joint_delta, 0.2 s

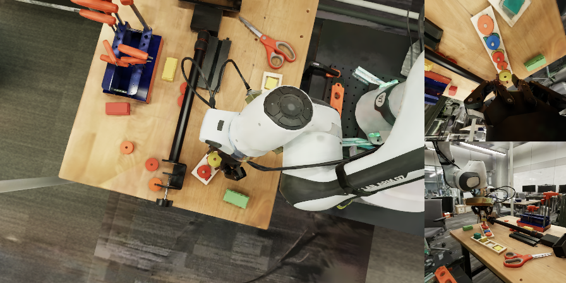R joints 7 0 27 -152 27 170 -36, 430 264 85, 24 24 -94, -69 73 1, 36. Camera 428 293 812, 3 -9 -100, -96 -27 0

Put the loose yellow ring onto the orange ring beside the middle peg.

R502518501496502533497465
